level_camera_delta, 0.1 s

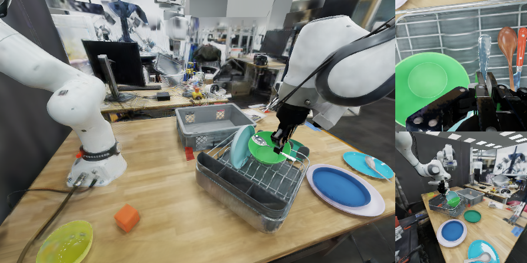R 269 323 400, 4 100 3, -75 4 -66, 8. Camera 536, 1 55 84, 100 -2 0

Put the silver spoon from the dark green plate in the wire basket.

R477517480504487498492
